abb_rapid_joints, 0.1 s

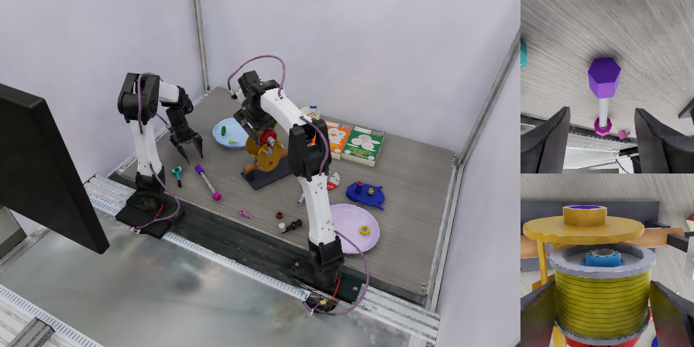R joints 54 117 117 -58 12 -16, 321 61 203, 48 30 -83, 84 -45 32, 66. L joints 15 97 58 -58 15 -41, 237 300 56, -4 -28 -96, 84 -53 12, 45. Camera -623 -412 1006, 65 33 -69, 45 -89 0
T_ROB_R: MoveAbsJ [53.5,117.1,117.1,-57.8,12.0,-16.2], vmax, fine, tool0;
T_ROB_R: g_MoveTo 66.4;
T_ROB_L: MoveAbsJ [15.3,97.1,58.4,-57.8,14.8,-40.5], vmax, fine, tool0;
T_ROB_L: g_MoveTo 44.6;

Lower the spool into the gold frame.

T_ROB_R: MoveAbsJ [53.4,116.3,112.6,-53.2,11.8,-16.3], vmax, fine, tool0;
T_ROB_R: g_MoveTo 25.1;
T_ROB_L: g_MoveTo 43.5;
